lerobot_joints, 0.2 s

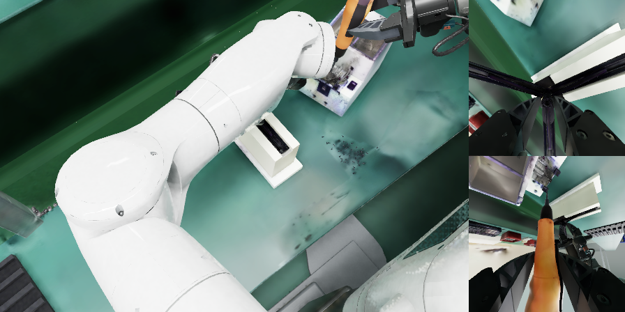R joints 18 18 -38 -118 -123 -10 -32, 381 -263 275, 58 63 -51, -74 68 -1, 35. L joints 16 -84 8 -83 21 49 -69, 440 -76 133, 36 2 -93, -78 55 -29, 31. Camera 107 203 860, 31 -24 -92, -61 -79 0
{"right_j1.pos": 17.6, "right_j2.pos": 18.2, "right_j3.pos": -37.9, "right_j4.pos": -117.8, "right_j5.pos": -123.2, "right_j6.pos": -10.2, "right_j7.pos": -32.2, "right_grip.pos": 39, "left_j1.pos": 16.2, "left_j2.pos": -84.0, "left_j3.pos": 7.9, "left_j4.pos": -82.9, "left_j5.pos": 21.0, "left_j6.pos": 49.0, "left_j7.pos": -69.1, "left_grip.pos": 34}

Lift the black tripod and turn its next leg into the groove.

{"right_j1.pos": 17.6, "right_j2.pos": 18.2, "right_j3.pos": -37.9, "right_j4.pos": -117.8, "right_j5.pos": -123.2, "right_j6.pos": -10.2, "right_j7.pos": -32.2, "right_grip.pos": 0, "left_j1.pos": 16.5, "left_j2.pos": -84.2, "left_j3.pos": 8.0, "left_j4.pos": -82.6, "left_j5.pos": 21.0, "left_j6.pos": 49.0, "left_j7.pos": -69.0, "left_grip.pos": 0}
